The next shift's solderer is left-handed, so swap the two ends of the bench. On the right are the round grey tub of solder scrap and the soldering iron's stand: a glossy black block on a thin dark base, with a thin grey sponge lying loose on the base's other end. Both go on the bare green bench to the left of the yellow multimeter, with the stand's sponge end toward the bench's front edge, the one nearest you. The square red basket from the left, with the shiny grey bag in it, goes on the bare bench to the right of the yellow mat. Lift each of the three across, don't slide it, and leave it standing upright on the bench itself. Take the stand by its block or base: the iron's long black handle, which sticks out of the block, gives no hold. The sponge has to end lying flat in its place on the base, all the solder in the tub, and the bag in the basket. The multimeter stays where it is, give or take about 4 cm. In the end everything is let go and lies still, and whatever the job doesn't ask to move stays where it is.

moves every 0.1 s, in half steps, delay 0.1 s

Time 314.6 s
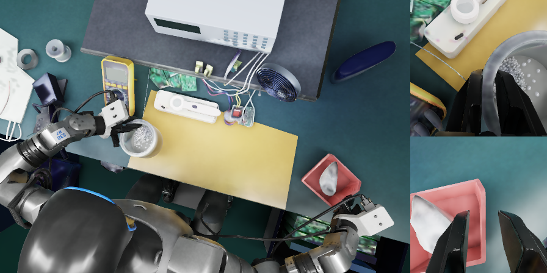C583 R580697224548574546555515418027e519656186 L430693276563576516539486409011e376642238

L439490527506490500490
L440488529506488498490
L431488529506484498490
L412494528505480503490
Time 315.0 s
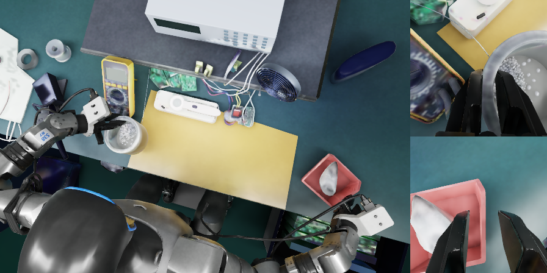C583 R580697224548574546555515418027e519656186 L420693277562576519545486412011e374636235

L438486530506486500490
L439484533508486500490
L428488532506484500490
L408496527503480503490
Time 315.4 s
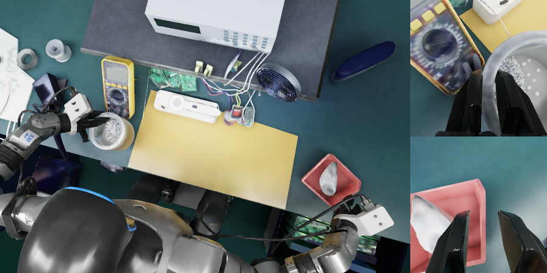C583 R580697224548574546555515418027e519656186 L409692280561575526553486416011e374633232

L430494523505486505490
L427498522504486507490
L420500520502482506490
L403502525500478506490
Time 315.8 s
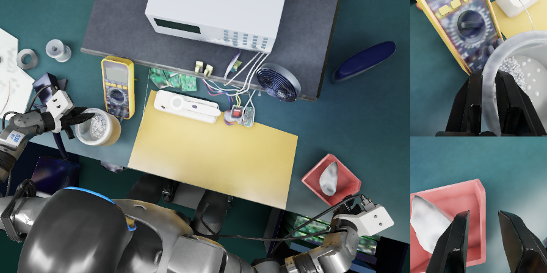C583 R580697224548574546555515418027e519656186 L397691284559574534561487422011e373634230

L426502516500484506490
L425506521500478506490
L419510522497472505490
L411510531498468507490
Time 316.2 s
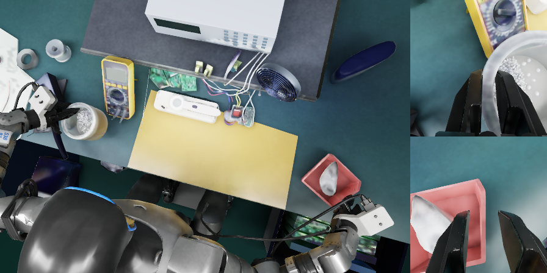C583 R580697224548574546555515418027e519656186 L388691288556572541569488428011e373636231

L416518533494462508490
L419524537492456508490
L437526544491450507490
L450530545490448509490
